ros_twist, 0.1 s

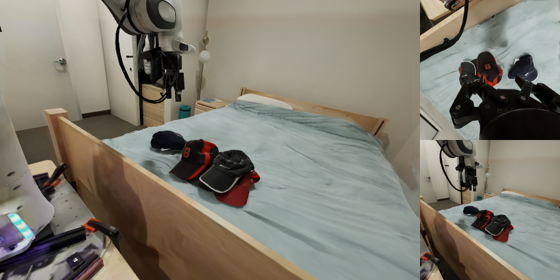R 497 19 319, -1 -13 -99, 31 94 -13, 88. Camera 30 -496 482, 76 50 -42, 60 -79 14

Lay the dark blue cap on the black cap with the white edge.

twist: {linear: {x: 0.047, y: 0.089, z: -0.065}, angular: {x: 0.05, y: 0.05, z: -0.13}}
gripper: {position: 0.088}
